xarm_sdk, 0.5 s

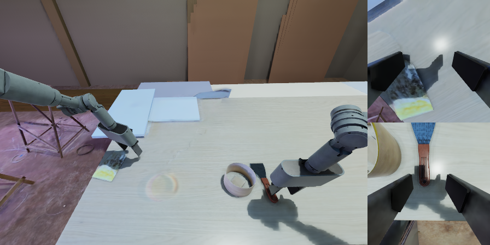R 579 -342 61, 17 1 -99, 2 -100 0, 60. L 794 259 46, 18 -18 -97, -47 -88 8, 87. Base. Camera 302 -2 578, 80 1 -60, 0 -100 -2
right.set_servo_cartesian([579.3, -341.5, 61.1, -179.8, -9.9, 1.1])
right.set_gripper_position(578)
left.set_servo_cartesian([794.2, 258.9, 45.5, 175.4, -14.2, -26.9])
left.set_gripper_position(843)
base.move(0.0, 0.0, 0.0)

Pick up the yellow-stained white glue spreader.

right.set_gripper_position(580)
left.set_servo_cartesian([820.1, 329.3, 49.9, 180.0, -15.9, -13.0])
left.set_gripper_position(850)
